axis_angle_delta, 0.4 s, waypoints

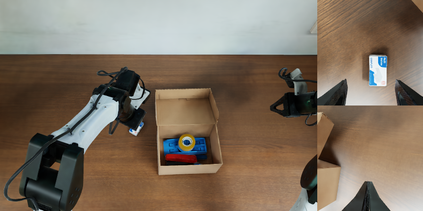R 431 -361 144, 32 48 -82, 20 -88 -43, 1. L 429 91 71, 24 -14 -96, -51 -86 0, 54. Camera 35 17 868, 49 -2 -87, -1 -100 2

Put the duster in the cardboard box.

right position: 0.0 0.0 0.1; rotation: -0.31 0.67 0.68 0.3
left position: -0.6 -0.4 -5.1; rotation: 0.35 0.91 0.21 4.0; gripper: 5.3
